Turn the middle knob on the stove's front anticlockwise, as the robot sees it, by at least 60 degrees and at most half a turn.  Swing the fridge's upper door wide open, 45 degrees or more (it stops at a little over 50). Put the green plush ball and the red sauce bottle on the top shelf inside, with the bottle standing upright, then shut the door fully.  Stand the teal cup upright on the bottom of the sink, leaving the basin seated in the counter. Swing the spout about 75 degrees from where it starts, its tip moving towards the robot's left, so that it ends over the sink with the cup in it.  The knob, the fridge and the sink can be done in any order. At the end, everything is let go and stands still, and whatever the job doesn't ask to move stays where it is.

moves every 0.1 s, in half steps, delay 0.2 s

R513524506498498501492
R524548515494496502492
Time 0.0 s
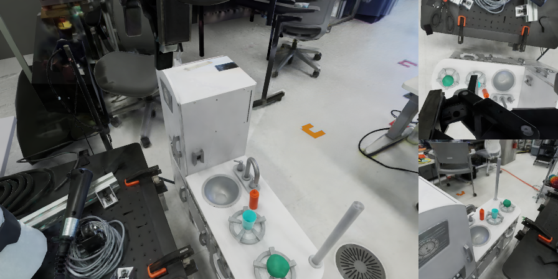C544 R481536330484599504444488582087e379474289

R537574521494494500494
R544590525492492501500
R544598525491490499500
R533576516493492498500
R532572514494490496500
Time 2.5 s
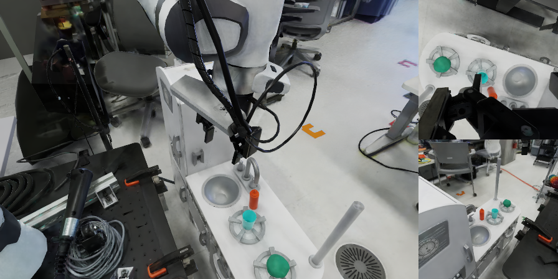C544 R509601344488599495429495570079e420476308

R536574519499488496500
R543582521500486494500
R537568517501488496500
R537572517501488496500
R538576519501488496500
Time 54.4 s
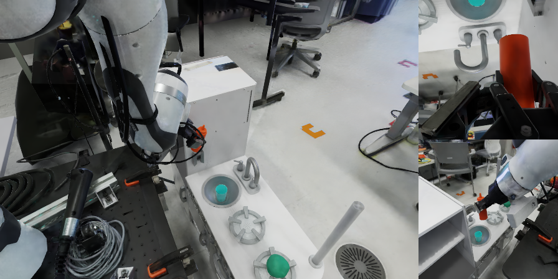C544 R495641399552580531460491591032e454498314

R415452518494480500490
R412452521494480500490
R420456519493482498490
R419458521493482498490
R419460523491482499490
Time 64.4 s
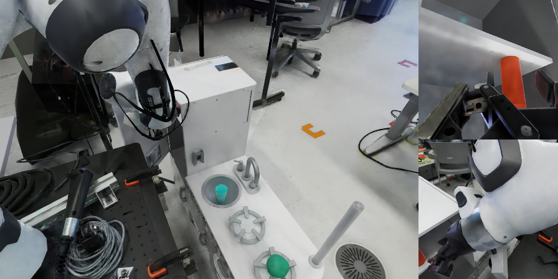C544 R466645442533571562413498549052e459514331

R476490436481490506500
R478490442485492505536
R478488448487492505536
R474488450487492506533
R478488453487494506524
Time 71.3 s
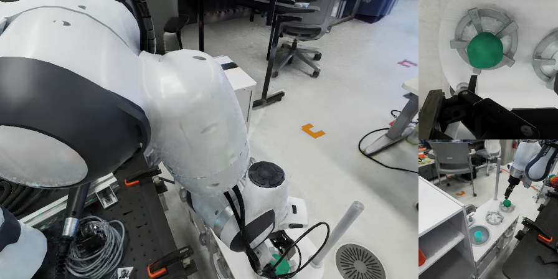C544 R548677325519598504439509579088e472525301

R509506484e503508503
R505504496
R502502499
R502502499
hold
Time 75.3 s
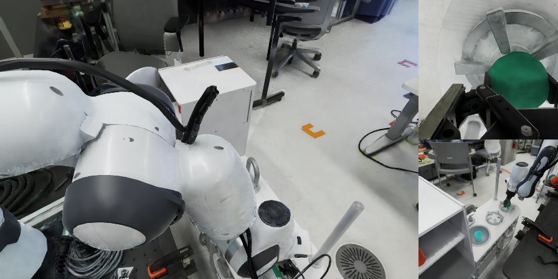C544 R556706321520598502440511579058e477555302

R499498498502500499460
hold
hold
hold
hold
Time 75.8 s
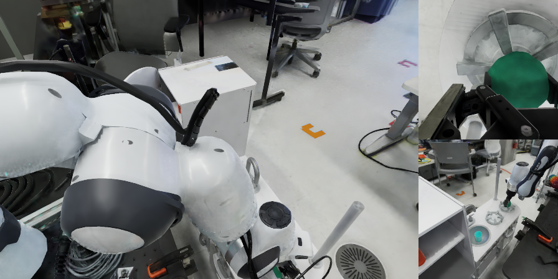C544 R556706321520598502440510579058e477554301

R499488503
R498476501
R496454501
R494432500
R479396505499498498490
R461370509499496498490
R430356518501494496490
R404350522501492496490
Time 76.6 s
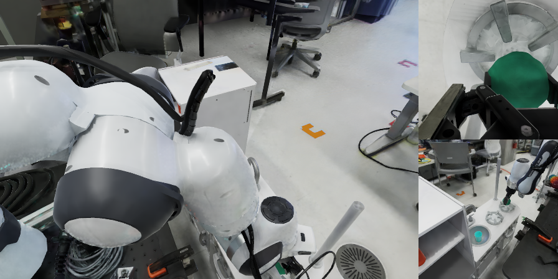C544 R557699322521598503440511579058e477548301

R412386513497494499490
R402396510497496497490
R401400513498496494490
R401408515498496494490
R404412516498496494490
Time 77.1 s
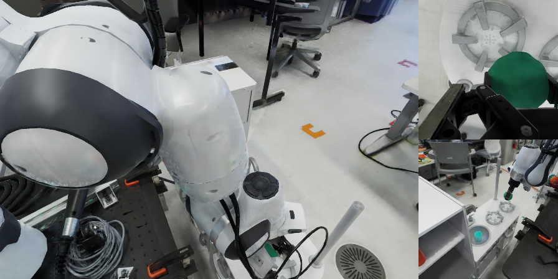C544 R547680327524597507435511575058e473528304

R431432509
R456448500
R475464494
R488474489
R492478490
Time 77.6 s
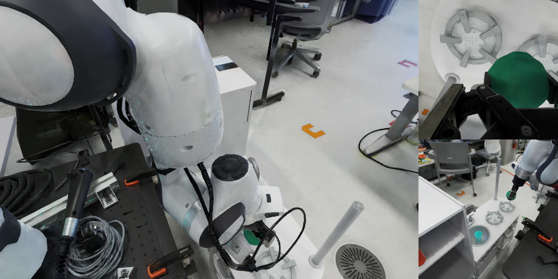C544 R535671331526596508432513572058e468517312

R495480491
R494482496
R496486499
R496492501
hold
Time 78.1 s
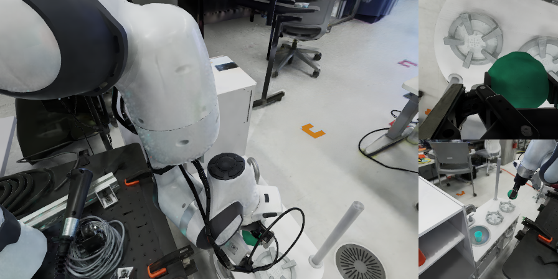C544 R534668329527596507433514573058e466515312

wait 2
R504504499
R504502499
R503502501
R503502501
R503502501
R503502501
R503502501
R503502501
R503502501
R503502501
R503502501
R503502501
R504502501
R501504504e502504495
R495504516503498501490e502504495
R484506535505496502490e503502497
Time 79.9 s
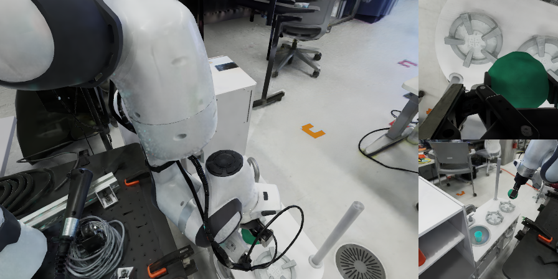C544 R534667330527596507433514573058e466513313

R474506555506494504490e501502497
R464506580509490508490e502502499
R452504601511488509490e500502500
R439502614512486511490e501500502
R423500621512482511490e499500503
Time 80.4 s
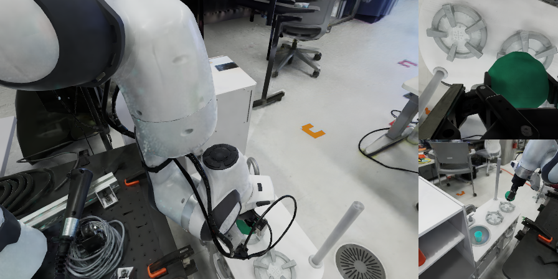C544 R530667339525596512429510570058e465513314

R407496625510480511490e497498503
R399490625510480511490e497496503
R400484623510480511490e497494503
R403476624510478509490e495492504
R394472623509476508490e493492504
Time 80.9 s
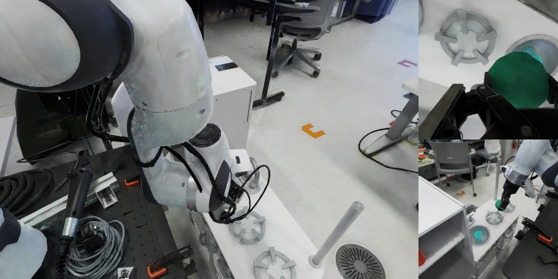C544 R513666365516596524419499559058e465514315

R382468614508474506490e491490505
R382464601508476504490e491488505
R394458593509476501490e491486505
R403454586508478497490e489484506
R407452580509478495490e487482506
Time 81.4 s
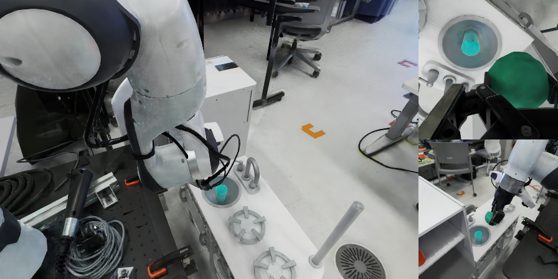C544 R491662389506594534410490542058e464513317

R414450571510478492490e487480506
R423450566509480490490e485480507
R434450561511482490490e485480505
R441452556511482490490e485480505
R448452552511484490490e485480505
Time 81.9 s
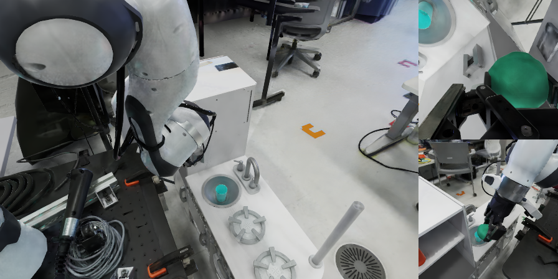C544 R471654404500591542403489524058e463512319

R455454547511486490490e484480503
R462456543511488490490e486480503
R469460538511490490490e486480503
R476462534509492490490e486480503
R482466529508494491490e486482503
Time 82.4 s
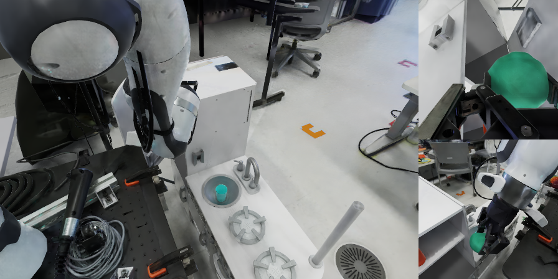C544 R460647414499587549401493510058e462510320

R488470521506496494490e487482500
R494476513504498494490e487484500
R498482507e489484499
R502486506
R503488503
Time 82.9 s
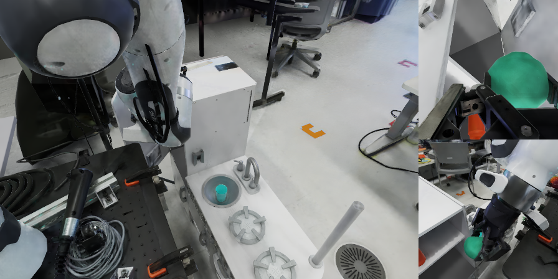C544 R456644418498585553400496504058e461510320

R503488503
R503488503
R501488504
R501488504
R500490500
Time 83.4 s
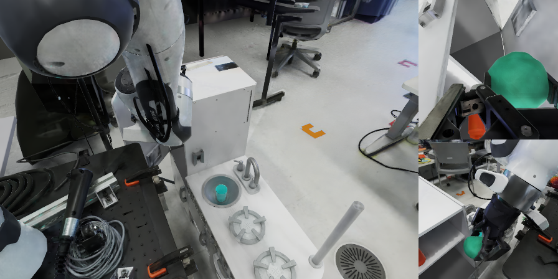C544 R457643418499585553400496504058e461509320

R499494496
R496500495
R496502493
R494504496
R497502497
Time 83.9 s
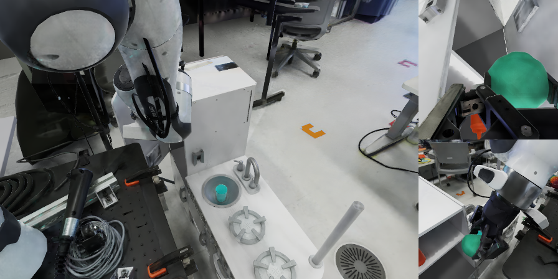C544 R457642419500584554400497505058e460508320

hold
hold
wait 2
R494508521502498493490
R490516539502496487490
R490526565504496475490
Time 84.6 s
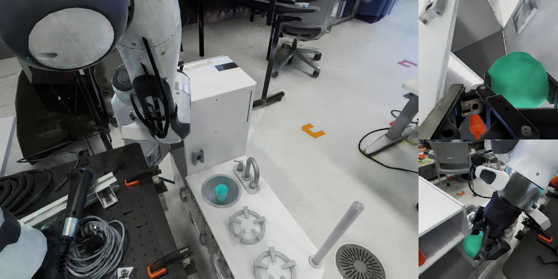C544 R457642418501585553400498505058e460508321

R491534585507498466490
R491532573507498472490
R504532568508504474490e523548524
R526534563510510473490e529554518
R547534558512516473490
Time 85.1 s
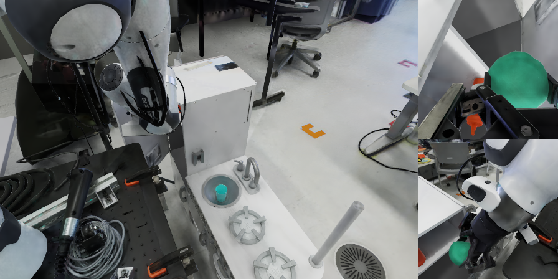C544 R457644431518581556402518506058e459510326

R557538555511520471490
R560536551511522475490
R560534551511524477490
R557532550511522482490
R558532546509522484490
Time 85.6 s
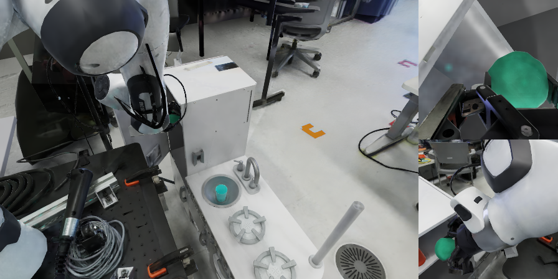C544 R468647438540571558409536520058e461514330

R563530542508520487490
R568530538506518487490
R563532531505516490490
R553538526503514490490
R542544524502512493490
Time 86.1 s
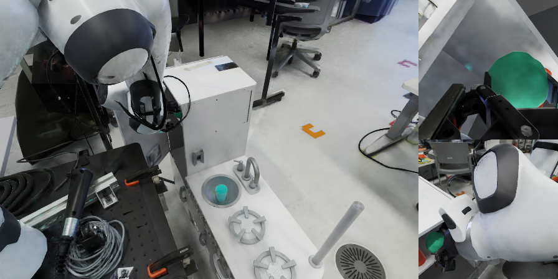C544 R479647445557560556418545536058e462520334

R532550521499508496490
R520550514e498538532
R511548507e498530526
R505544502
R500540500
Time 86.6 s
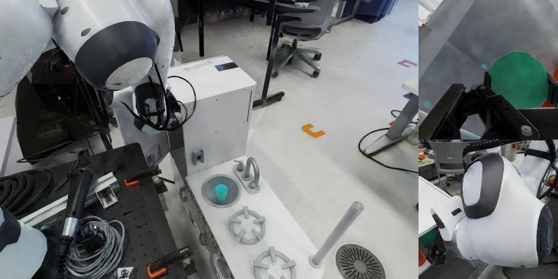C544 R485648448563556554422547541058e462524337

R499540498495500504522
R499540496495500504522
R497538497496500506522
R496528499498500505516
R497516503498500505507
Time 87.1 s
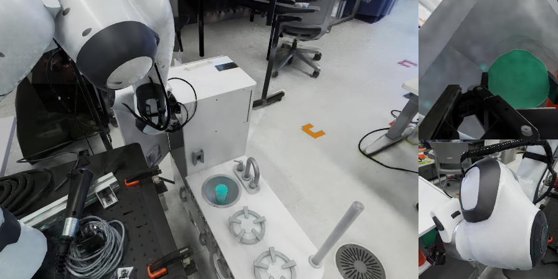C544 R486650448563556553422548541068e461525339

R499506503
hold
hold
R501496496
R501498496
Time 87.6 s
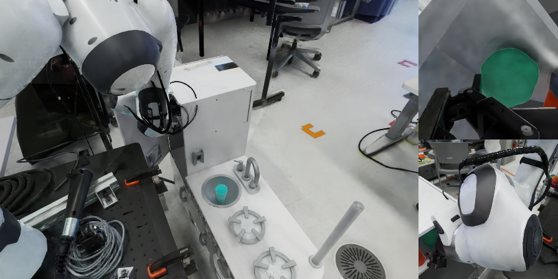C544 R485653449562558553421546541080e462527340

R501498496
R501498496
R492490490
R484482484
R475472477
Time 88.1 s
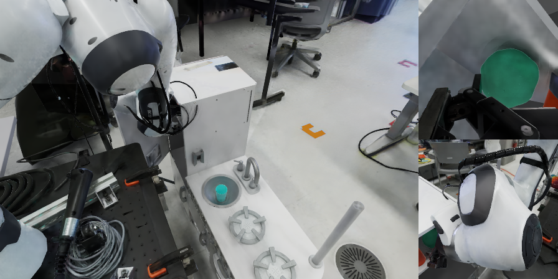C544 R485653449562559553421546541080e462527339

R466462469
R459456467502498499500
R454454465503496501500e478438484
R450464471506492506500e485446480
R446476478509488514500
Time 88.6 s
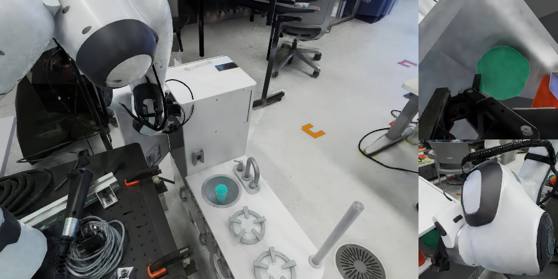C544 R481651447560560553420546538080e461524339

R437484488510480522500
R430490494511474526500
R430482481510472528500
R430472467506472530500
R441460452503476527500
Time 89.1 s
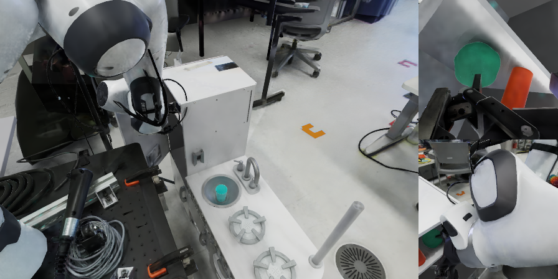C544 R470650445547565560412536530080e460519336

R453448444501480521500
R465440440499484515500e505452427
R470438438498488511500e498450427
R473436433494490508500
R477436426492490507500
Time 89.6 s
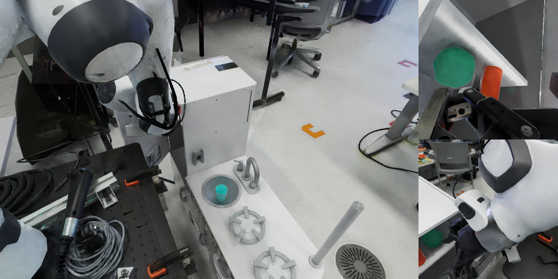C544 R461646438526573564404521517080e462515328

R480432418487492506500e467424435
R483424413487494505500e453414438
R488422409485496505500
R491424404484496503500
R494428409485498501500
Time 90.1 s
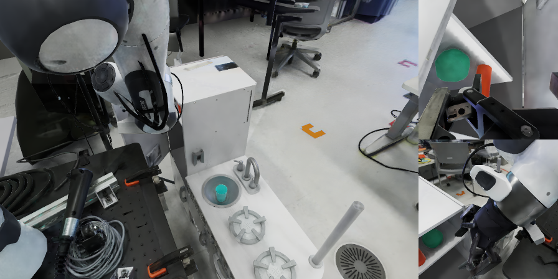C544 R456636427516578560401512510080e459506318

R496432415486498496500
R497450436490500495500
R500468456491500492500
R499482471496500493500
R500492481496500495500e483484489
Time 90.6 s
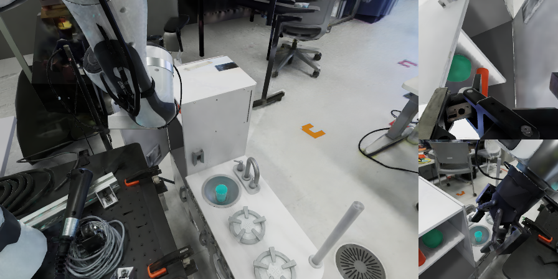C544 R455626414511583555401509507080e449493313

R499496485
R500498487
R502498487
R504496492
R505496496
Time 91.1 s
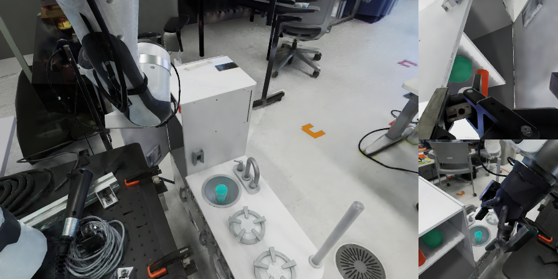C544 R455625412511584553401510506080e446491312

R504498501
R503498503
hold
hold
hold
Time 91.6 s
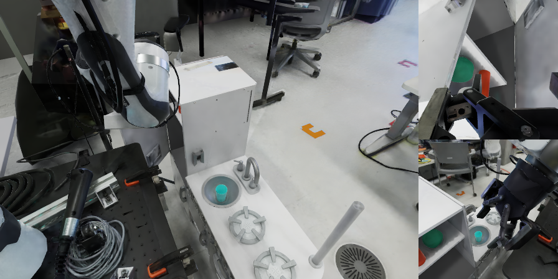C544 R455624411513584553401511506080e445490311

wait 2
Re504502499
R500500506500502500500e502502499
R504498511501504497500e499500503
R506494517501506497500e494498508
R506490523499506496500e489494512
R508486529498508494500e484492516
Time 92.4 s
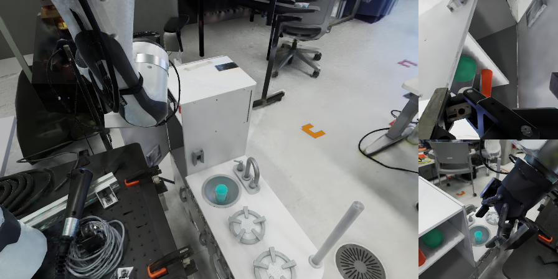C544 R456624412515584553401512508080e445490312

R512480536497510492500e478488522
R515478539497512491500e471484527
R518474540495512491500e465482529
R521470542494514489500e462480530
R525468542494516489500e458480531
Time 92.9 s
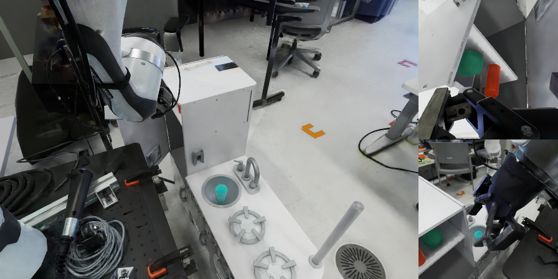C544 R458621418521584550402516516080e442488314

R527464543494516489500e455480530
R527462543492516490500e453480531
R527460542490518491500e453480529
R524458538491518492500e450480528
R519458536492518494500e449482524
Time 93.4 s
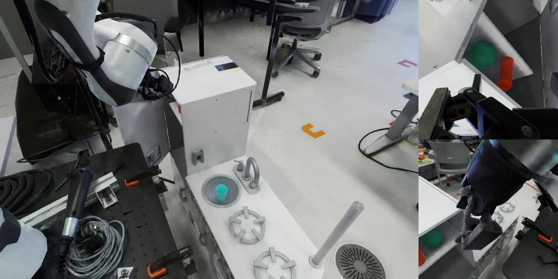C544 R461616424530585543405521525080e436485318

R515456531490516495500e448482522
R510456528490516497500e449482517
R503456527489516499500e448482516
R495456523490516501500e448484514
R486456522489514506500e449484511
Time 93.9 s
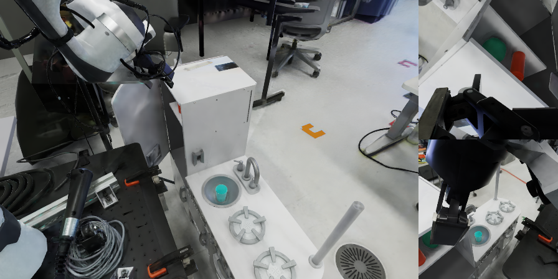C544 R463610428536588531410525535080e427482321

R479458520490512508500e450486509
R472458518491510510500e453486505
R465460516491508511500e454488503
R461462515494508515500e458490500
R455464515495506516500e460490499
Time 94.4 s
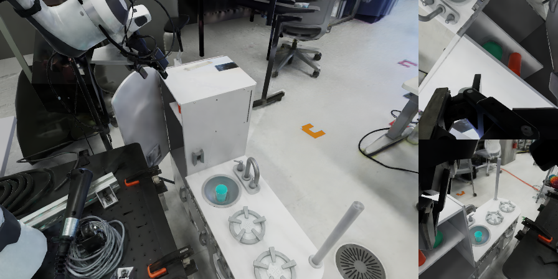C544 R458603430533592521412522542080e417479323

R453466516495504516500e463492498
R448466516496502518500e467492496
R446468516498500518500e471494495
R449470517499500517500e475494496
R453472516499498517500e480496496
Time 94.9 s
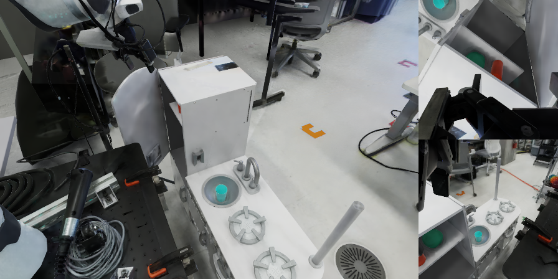C544 R447597431522596516412513545080e409476322

R456474515499498517500e484496497
R461476515501498515500e487498498
R470480517502498512500e491498499
R478484516501498508500e496500501
R487488513500498506500e501500502
